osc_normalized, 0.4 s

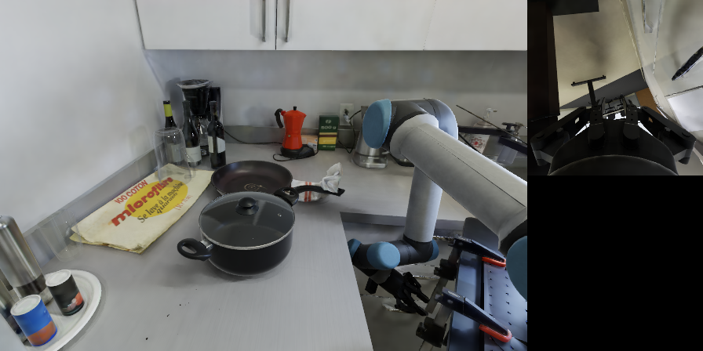R 208 -230 173, -84 -21 -50, 7 -96 28, 37. Camera 276 529 921, 55 -70 -45, -79 -62 0

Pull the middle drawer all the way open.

[0.017, -0.086, -0.111, -0.106, 0.007, 0.063, 0.13]
